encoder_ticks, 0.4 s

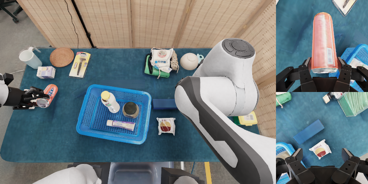R joints 9 -22 -2 -151 0 127 -9, 390 -197 243, -2 1 -100, -47 -88 0, 84. L joints 32 -10 12 -150 -29 130 -16, 330 468 178, 20 -36 -91, 55 -73 41, 53. Camera 163 -5 839, 36 4 -93, 11 -99 0
2156,1799,2021,335,2047,3498,1941,84,2410,1935,2186,336,1718,3530,1860,53

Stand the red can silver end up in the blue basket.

2156,1799,2021,335,2047,3498,1941,85,2414,1878,2127,409,1778,3305,1526,13
